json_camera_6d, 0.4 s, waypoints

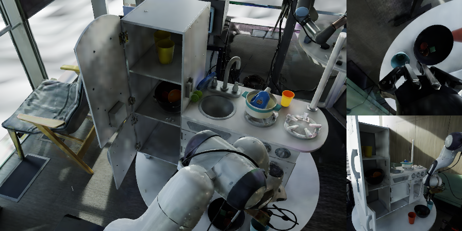R 345 429 1256, -3 72 69, -72 -50 49, 33. Camera 853, 0 -73 -69
{"arm": {"position": [0.345, 0.429, 1.256], "rotation": [-0.697, 0.478, -0.534, -0.716, -0.498, 0.489], "gripper": 0.033}}

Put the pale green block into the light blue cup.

{"arm": {"position": [0.291, 0.409, 1.270], "rotation": [-0.981, 0.117, -0.156, -0.193, -0.703, 0.684], "gripper": 0.040}}
